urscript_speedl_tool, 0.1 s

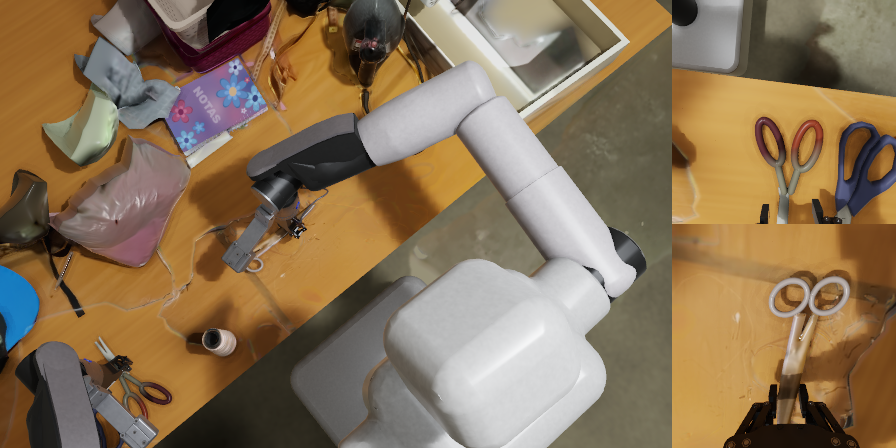R -95 1208 311, -1 100 -1, -74 0 67, 22. L -403 1183 15, -1 100 0, -66 0 -75, 46. Camera 1241, 0 97 25, 100 0 0

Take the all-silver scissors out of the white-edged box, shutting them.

speedl(in_tool([-0.004, -0.005, 0.021, 0.00, 0.00, 0.00]), a=5) # right
rq_move(255) # right
speedl(in_tool([0.000, 0.000, 0.000, 0.00, 0.00, 0.00]), a=5) # left
rq_move(87) # left
